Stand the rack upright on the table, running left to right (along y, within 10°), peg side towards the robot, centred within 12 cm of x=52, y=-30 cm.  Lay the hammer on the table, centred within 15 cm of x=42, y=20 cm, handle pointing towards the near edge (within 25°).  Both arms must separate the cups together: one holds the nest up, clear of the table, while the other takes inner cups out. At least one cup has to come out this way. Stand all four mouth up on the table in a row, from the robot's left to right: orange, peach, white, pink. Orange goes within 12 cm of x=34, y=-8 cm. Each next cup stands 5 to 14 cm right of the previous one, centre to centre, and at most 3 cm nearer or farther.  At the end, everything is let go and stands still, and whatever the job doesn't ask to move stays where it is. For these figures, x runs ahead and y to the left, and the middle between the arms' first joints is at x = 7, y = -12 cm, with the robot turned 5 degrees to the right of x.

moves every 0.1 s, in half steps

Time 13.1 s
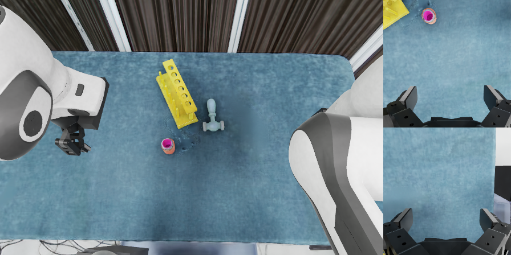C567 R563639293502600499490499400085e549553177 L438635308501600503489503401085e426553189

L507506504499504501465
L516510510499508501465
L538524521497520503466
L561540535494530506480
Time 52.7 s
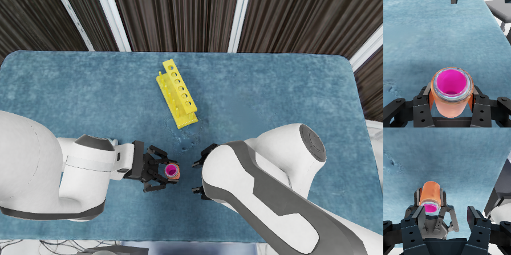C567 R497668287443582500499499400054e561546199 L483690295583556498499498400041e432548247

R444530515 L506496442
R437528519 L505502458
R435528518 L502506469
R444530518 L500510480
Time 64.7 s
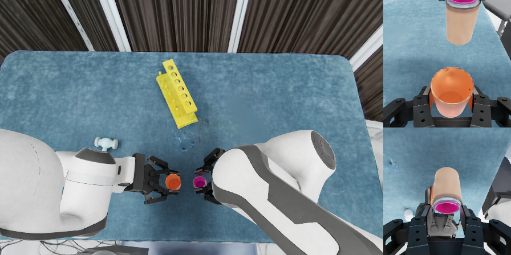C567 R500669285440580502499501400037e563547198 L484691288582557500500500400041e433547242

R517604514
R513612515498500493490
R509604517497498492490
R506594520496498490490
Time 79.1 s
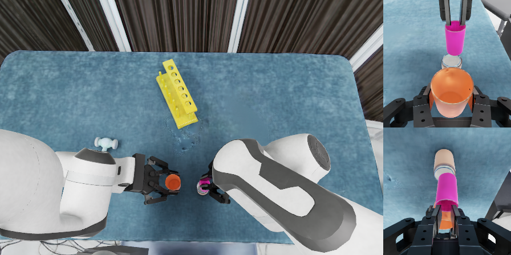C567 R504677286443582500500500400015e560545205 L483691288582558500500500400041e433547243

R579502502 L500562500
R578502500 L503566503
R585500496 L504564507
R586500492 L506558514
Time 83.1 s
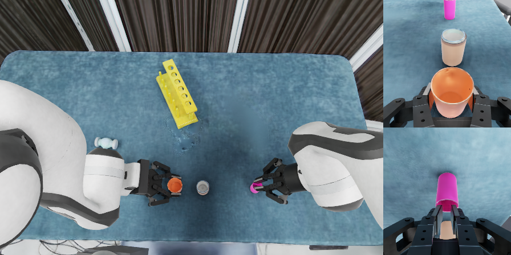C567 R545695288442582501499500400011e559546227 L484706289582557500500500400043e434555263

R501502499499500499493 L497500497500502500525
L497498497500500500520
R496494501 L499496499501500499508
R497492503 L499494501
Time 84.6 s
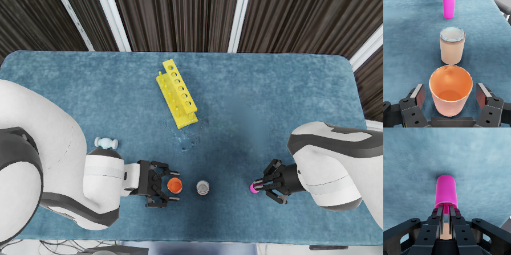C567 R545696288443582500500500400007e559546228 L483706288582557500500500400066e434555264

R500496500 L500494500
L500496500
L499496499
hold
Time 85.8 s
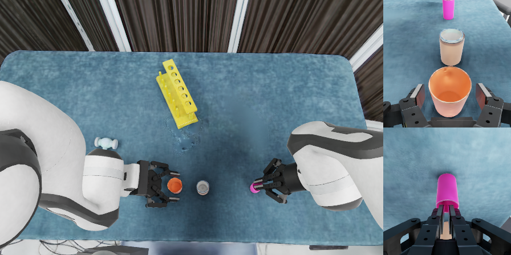C567 R545695288443582500499500400007e559546227 L483705288582557500500500400066e434554263

R500492497 L493492502
R500482497 L484484502
R499462499 L472472500
R497446500 L462464499
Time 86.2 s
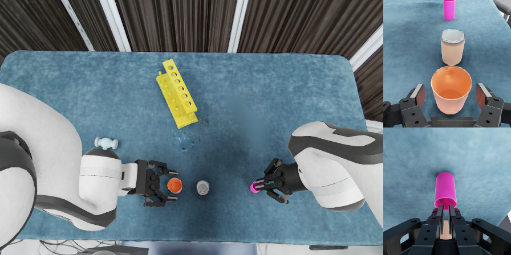C567 R545693287443582499500498400007e559546224 L482704289582557500500501400066e433553261

R466450503 L452454501502508507500
R435460504 L448446502506514511500
R429476498 L456450502507514513500
R417490497 L471456524509518517500
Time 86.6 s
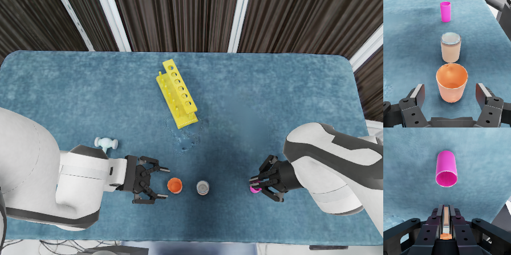C567 R538687288443582499500499400007e560545215 L475697290580559497494504400066e431549251

R408500503 L484464543510522521500
R401506507 L491470561512524525500
R397508506 L501476579513526527500
R397508506 L510478590513530530500
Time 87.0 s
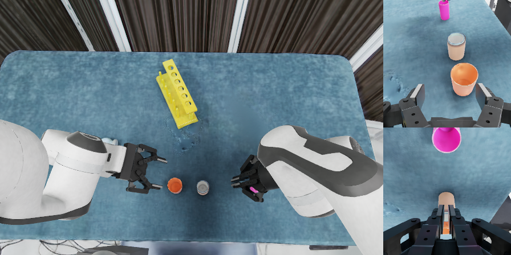C567 R524686288442581499501499400007e558545214 L473691297574566493482509402066e431547243

R405510505 L515484587513528530500
R412510507 L518486593513530530500
R419512508 L521486596516530529500
R431514511 L518490587513526527500
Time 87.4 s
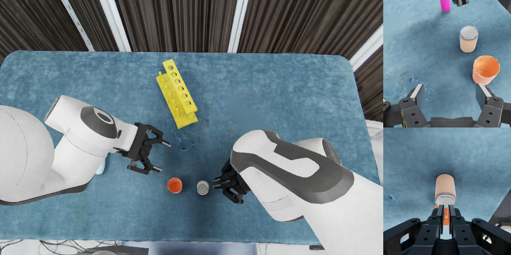C567 R512685287442581500501500400007e556545214 L474686309564576488467513407066e432547242

R439514514 L520490595514526525500
R444516518 L520494597515528528500
R452518520 L518500593512526525500
R462528519 L523500600513528527500
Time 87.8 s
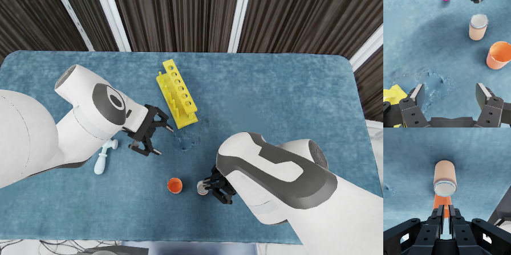C567 R505684287441581500501501400007e555545214 L475681319553584486453516413066e433547243

R471536519 L525502606514528525500
R478542517 L525504600513526524500
R483544517 L527502604513526524500
R486544517 L528502609514528525500
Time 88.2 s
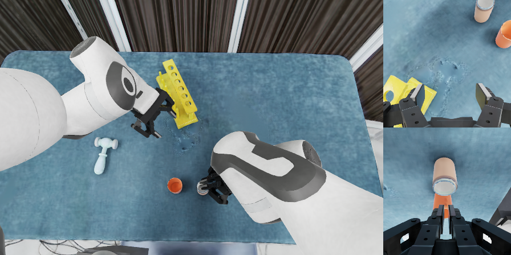C567 R503686287441581500499500400007e554545217 L476678331541590486439515422066e434548248

R488540519 L528502600514524522500
R489536517 L531500606514526522500
R489530517 L531498608514528522500
R489528517 L530500601513526521500
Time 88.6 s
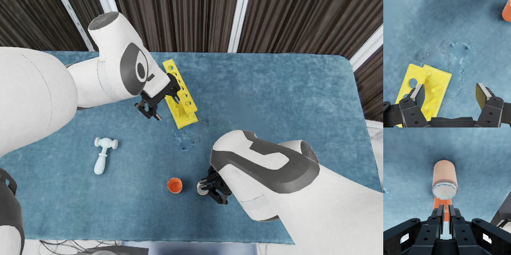C567 R503687287442581500499499400007e552545219 L477675344528595489428514432066e436550254

R487526516 L531498603512526522500
R487526516 L530496604510528524500
R490526513 L528498597510526521500
R496526507 L530498599510524521500
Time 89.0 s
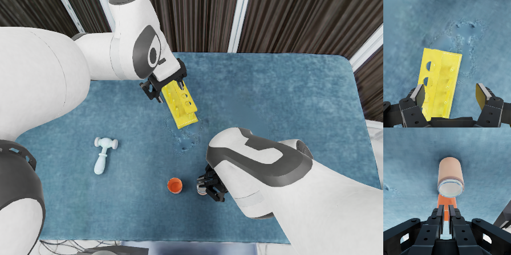C567 R501688289442581501500501400007e551545221 L479671355517598493418510444066e438553259

R501522501 L527500593509522520500
R506516497 L524502585509520520500
R506506497 L522506572507516515500
R504496499 L522508563506514514500
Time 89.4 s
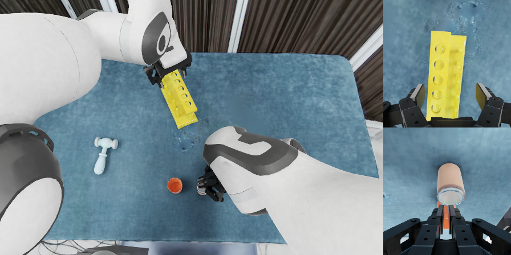C567 R502692289443582499500499400007e548546226 L480668365508600497412506453066e440556264

R503490500 L521510553504512513500
R500490500 L519510549504510510500
R501490499 L520510545504508510500
R500490497 L519512544504508510500
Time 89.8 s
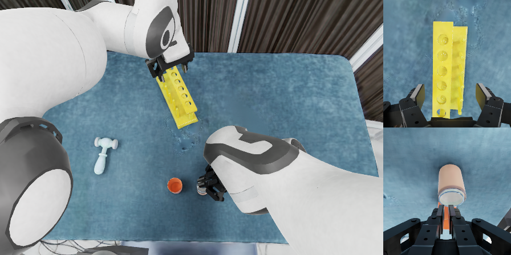C567 R502692289443582500499499400007e548546226 L481667369505600498410504456066e441557266

R499490496 L519514538503508508500
R499490496 L520514537503508508500
R499490496 L520514537503508508500
R500492494 L517514534502506507500
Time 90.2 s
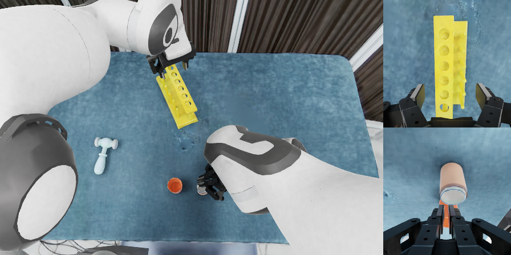C567 R502691290443582501499500400007e549546225 L481667371503600500409503459066e441558268

R500496492 L517514531502504507500
R501500490 L516516527500504506500
R501502490 L516516524501504504500
R501502493 L516518521
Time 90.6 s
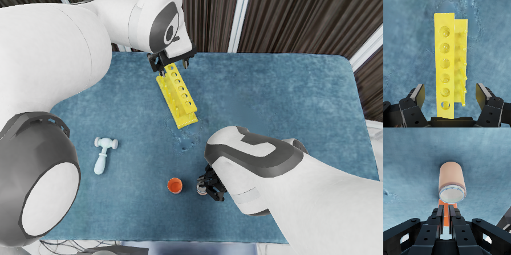C567 R502690289443582501499500400007e549546224 L481666372502600500409502459066e442559269

R500502497 L517518520
L517518520
L516516518
L513512515
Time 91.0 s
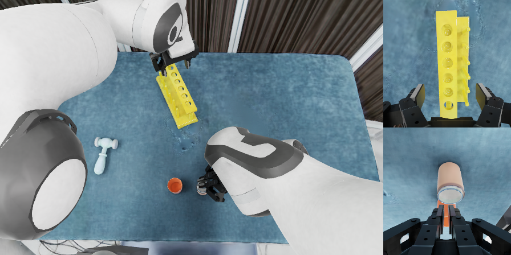C567 R502691289443582500499500400007e549546224 L483668374501600500408501461066e443560270

L506506511
L500500506
L497496500
L496494496
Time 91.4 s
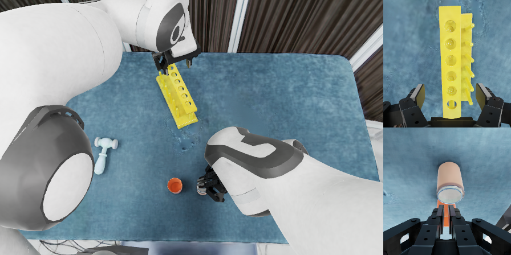C567 R502691289443582500499500400007e549546224 L483669376501600500408501461066e444561272

L497494494
L498494493
L498494493
L498494493
L498496493
L498496493
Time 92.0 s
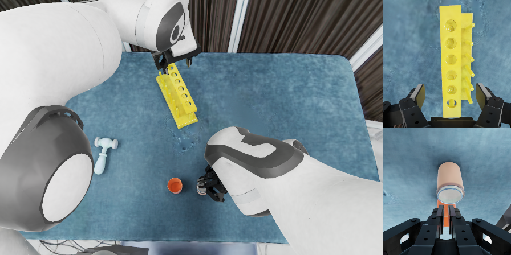C567 R502691289443582500499500400007e549546224 L483669376501600501408501461066e444561272

L498498493
L497500492
L497502492
L498502493
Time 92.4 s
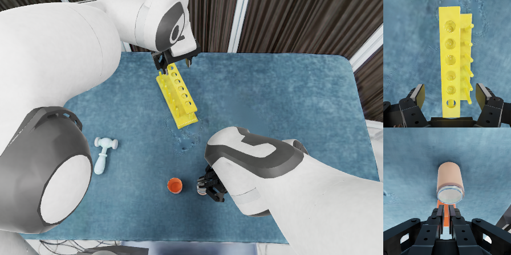C567 R502691289443582500499500400007e549546224 L483668375501600500408501461066e444561271

L499502496
hold
hold
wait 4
R503506497500500500493 L503512503500500500494
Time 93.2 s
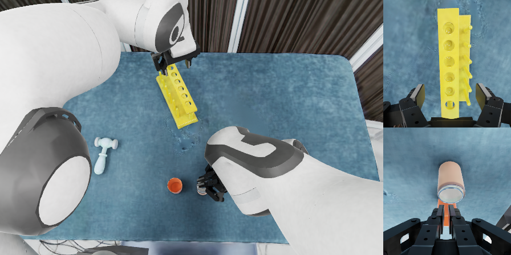C567 R502690289443582500499500400007e549546224 L483668375500600500408500461066e444561271

R503510497500500500493 L503522503500500500494
R503514494500500500494 L504550504500500500494
R504520493 L504572507
R506522491 L506572511
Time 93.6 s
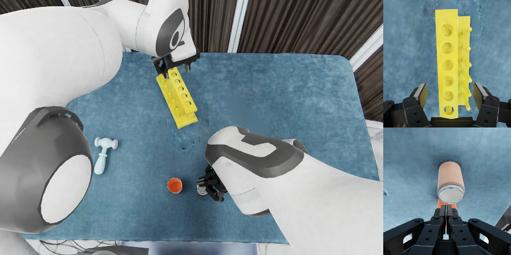C567 R502691289442582500499500400001e549546224 L483674373500600499408500461060e444562272

R506524491 L507576513
R506524491 L509568514
R506524491 L509558514
R506522491 L509548514
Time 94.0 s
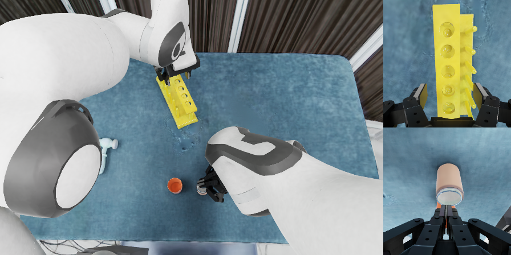C567 R502692288442582500499499400001e549546225 L483681373500600499408500461060e445564275

R504520493 L506542514
R503518494 L504536513
R503516494 L504534513
R504516496 L503534511
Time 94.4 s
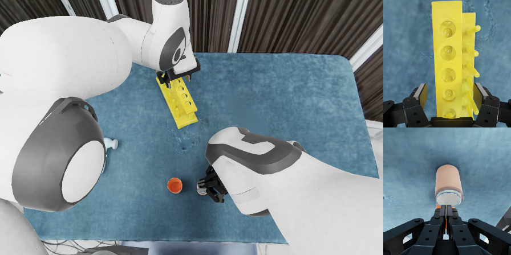C567 R502692288442582500499499400001e548546226 L483685373500600499408500461060e445565276

R504516496 L503528511
R504514496 L504528513
R503512497 L504530513
R501506499 L504526513
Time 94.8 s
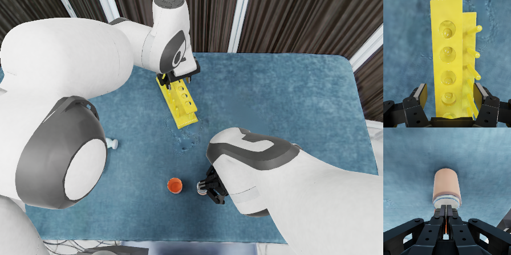C567 R503694287442582500499500400001e548546227 L483687373500600499408500461060e445566277

L504522513
R499498504 L504518513
R499496504 L503516514
R499496504 L503516514
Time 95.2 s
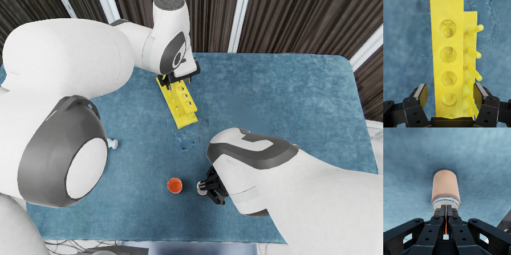C567 R503695287443582500499499400001e547546228 L483688373500600499408500461060e445566278

R499496504 L504514513
R499496504 L502512510
R499496501 L503506508
R499498501 L502500507
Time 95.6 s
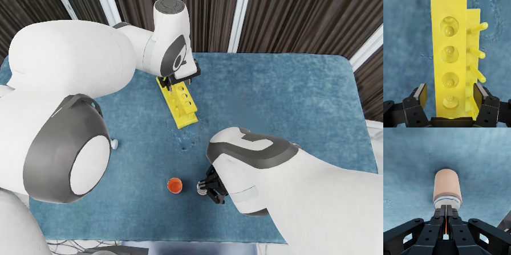C567 R503694288442582500499500400001e547546228 L484690374501600500408500461060e446567279

L502496507
L502494507
L500496503
hold
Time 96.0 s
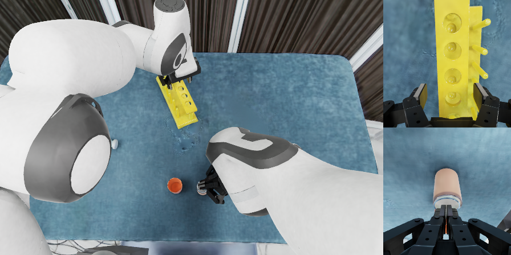C567 R502694288442582500499500400001e547546228 L484689375501600501408501461060e446568279

hold
L497502497
hold
hold
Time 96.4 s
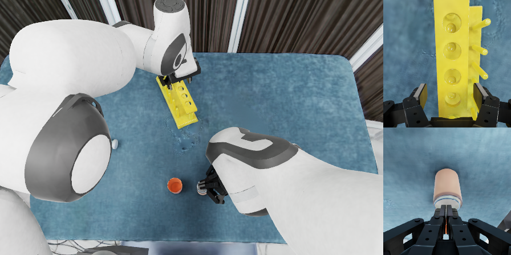C567 R502694288443582500499500400001e547546228 L484690375501600501408501461060e446568279

hold
hold
hold
hold
hold
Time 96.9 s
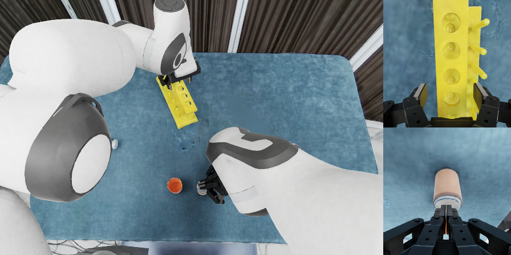C567 R503694288443582500499500400001e547546228 L484690375500600500408500460060e446568279

hold
R500498500500500500518
R500498500500500500518
R501498499500500500516
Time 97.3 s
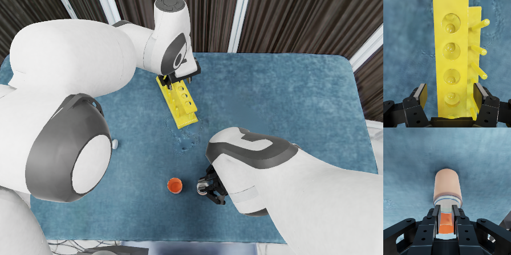C567 R503694288443582500499500400017e547546228 L484690375500600500408500461060e446568279

hold
R501496499
R500494497
R501494496
R501492496
R503490494
R503490491
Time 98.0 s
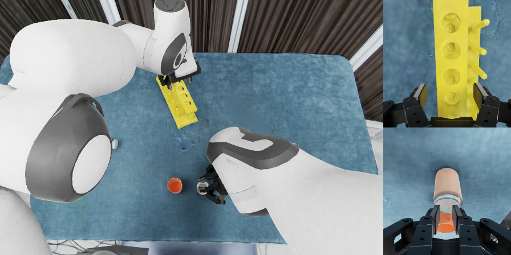C567 R502694288442582501499500400019e548546227 L484690375500600500408500461060e446568279

R504488490
R505488486
R507480484
R508472483
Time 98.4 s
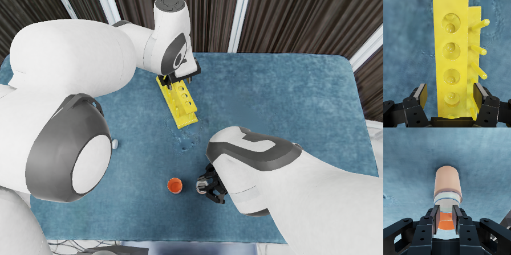C567 R502692288442581501498500400019e549546225 L484690375500600500408500461060e446568279

R508450483
R508428483
R510420481
R511420480
